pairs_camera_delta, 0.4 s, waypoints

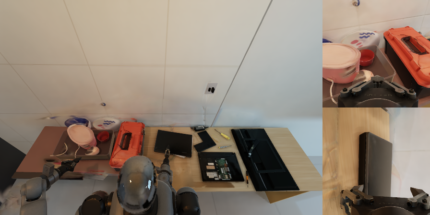R 58 365 1285, 14 -46 87, 9 -87 -48, 102. L -551 346 1013, 27 -18 95, 93 29 -21, 0. Camera 1269, 3 -67 -74

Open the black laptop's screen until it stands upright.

R: position x=+1 y=-6 z=+5 rotation rx=+0.0 ry=-0.1 rz=+0.1 grip=+1 | L: position x=+0 y=+0 z=+0 rotation rx=-0.1 ry=-0.2 rz=-0.1
